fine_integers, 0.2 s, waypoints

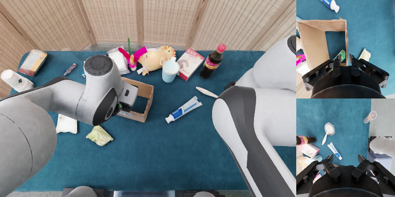R 326 -252 306, -3 -1 -100, -100 1 3, 85. L 390 121 146, 1 0 -100, -96 26 -1, 30. Camera 157 -7 858, 36 1 -93, 4 -100 1
32627,-25189,30577,21933,-22088,-225,8499,39011,12102,14642,-19041,24902,-100,3025

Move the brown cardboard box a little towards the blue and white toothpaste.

32628,-25190,30577,21933,-22088,-225,8500,39168,12698,14170,-19061,24861,-90,3024
